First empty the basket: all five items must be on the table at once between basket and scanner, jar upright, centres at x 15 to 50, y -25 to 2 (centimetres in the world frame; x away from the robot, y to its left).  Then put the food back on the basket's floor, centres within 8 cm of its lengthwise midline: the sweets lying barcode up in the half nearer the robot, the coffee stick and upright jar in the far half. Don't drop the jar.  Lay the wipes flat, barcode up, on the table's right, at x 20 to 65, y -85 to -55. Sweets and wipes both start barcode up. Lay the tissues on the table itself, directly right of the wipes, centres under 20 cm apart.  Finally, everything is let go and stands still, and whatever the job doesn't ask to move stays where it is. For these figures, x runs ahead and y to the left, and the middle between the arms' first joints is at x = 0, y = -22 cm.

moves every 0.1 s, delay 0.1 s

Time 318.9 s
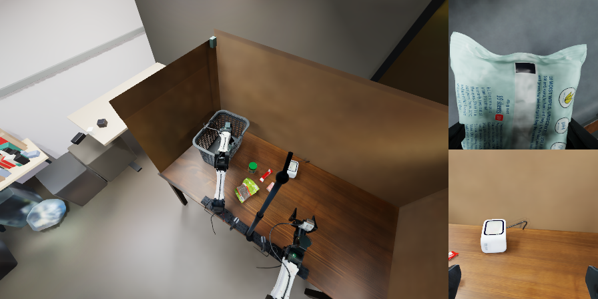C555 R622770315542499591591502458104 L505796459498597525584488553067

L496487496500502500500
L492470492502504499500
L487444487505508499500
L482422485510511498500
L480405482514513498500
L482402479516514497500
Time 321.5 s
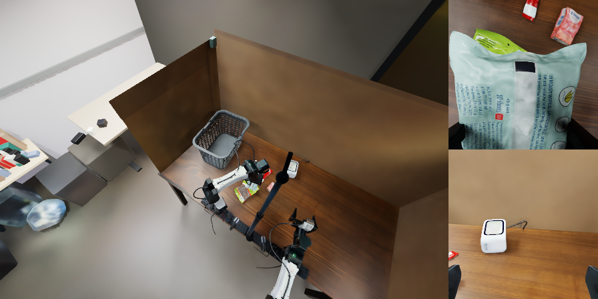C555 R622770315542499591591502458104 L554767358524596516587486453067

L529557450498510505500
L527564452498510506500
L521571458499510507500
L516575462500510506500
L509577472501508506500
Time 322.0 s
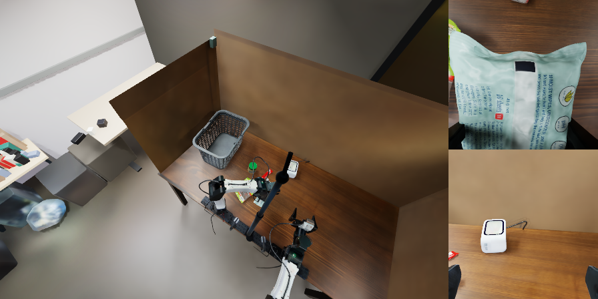C555 R622770315542499591591502458104 L569790338526596509577485439067

L503578480501507505500
L496567490501504505500
L491555495502503505500
L491539499502502504500
L492530500501501504500
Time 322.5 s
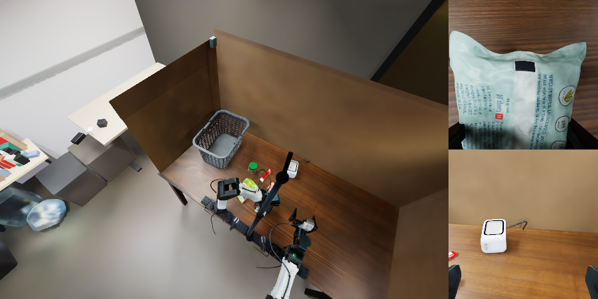C555 R622770315542499591591502458104 L572813333526596507574485435067

L491521500501501504500
L491515500501501503500
L491512500501501503500
L492511500501501503500
L492510500501501503500
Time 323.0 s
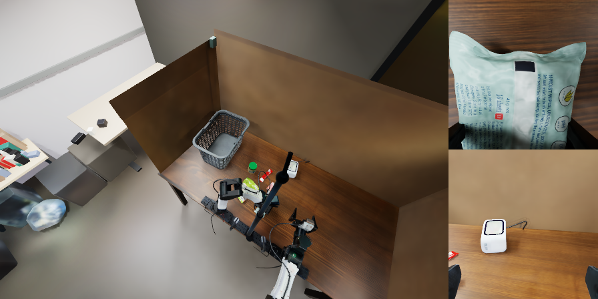C555 R622770315542499591591502458104 L572816333525597507574486435067

L492510500501501503500
L493509500502501503500
L496505501
L499502500501501500526
L499502500500500500526
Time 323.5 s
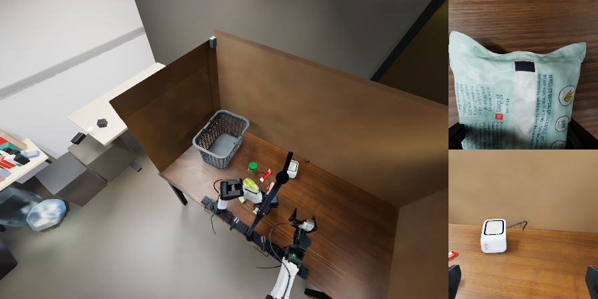C555 R622770315542499591591502458104 L570818333523597508574488434078

L498502500500500501514
hold
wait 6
L505488500500500496500
L511477499500500493500
R493504505495498505500 L509462498500500492500
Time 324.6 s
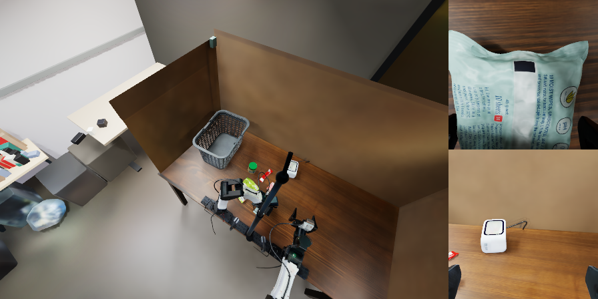C555 R622770315542499591591502458104 L570818333523597508574488434092

R486508510490495511500 L508450497500500491500
R479512514483495517500 L504436499500500492500
R475508514480497520500 L498428501501499494500
R472509514476500521500 L497428515504499495500
R473510514474504521500 L498432529507498494500
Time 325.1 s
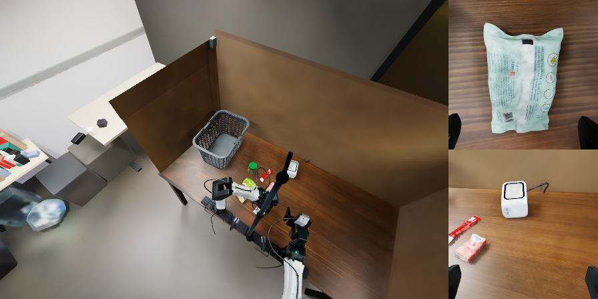C555 R611780320527536589594511468104 L565798333522597509574489434092

R471511514473507519500 L506454552510499495462
R469511515473510517500 L512474570513499496462
R464512516474512515500 L517495578514502499481
R461512517475514514500 L523507578514504500500
R456513517476517512500 L526513577513506499500
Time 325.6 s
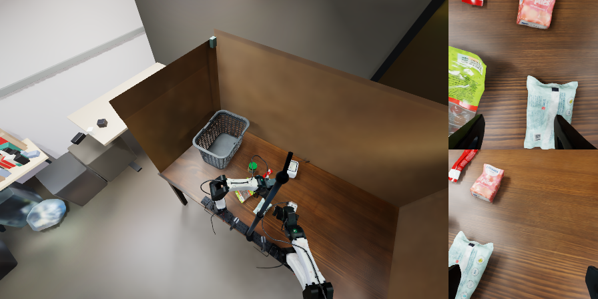C555 R593792325516580557591511459104 L568791358523595522577496436054

R452513518476519511500 L526515576512506498500
R451513518478520510500 L524515572512507497500
R451514517480521509500 L523514567511507497500
R458510512485518508500 L518508552509506498500
R465507509490515507500 L516502540508505498500
